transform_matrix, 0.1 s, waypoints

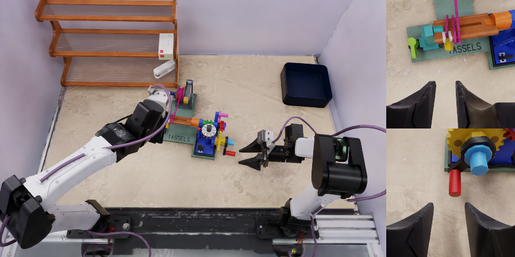R 237 -173 54, 14 97 -20, 99 -14 1, 40. L 279 116 176, 70 -22 -68, -31 -95 -1, 27. Camera -154 12 966, 48 -1 -88, 0 -100 1
right matrix: 0.016 0.990 0.142 0.237 0.200 -0.142 0.969 -0.173 0.980 0.013 -0.200 0.054; gripper: 0.040
left matrix: 0.644 -0.308 0.701 0.279 -0.215 -0.951 -0.221 0.116 0.735 -0.008 -0.678 0.176; gripper: 0.027

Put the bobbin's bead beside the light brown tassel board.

right matrix: 0.033 0.989 0.147 0.235 0.159 -0.150 0.976 -0.177 0.987 -0.009 -0.163 0.060
left matrix: 0.642 -0.309 0.702 0.279 -0.218 -0.951 -0.219 0.117 0.735 -0.013 -0.678 0.175
